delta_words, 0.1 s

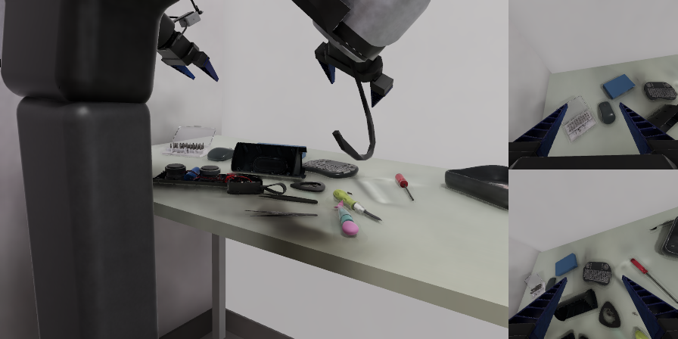R 209 58 987, 23 60 76, 73 42 -54, 103. L -132 43 1244, 60 58 55, 67 1 -74, 103. Camera 256, 0 23 97, 100 -2 0

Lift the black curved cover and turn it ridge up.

R left 24 down 8 away 13 tipaway 1 cw 3 tipleft 7
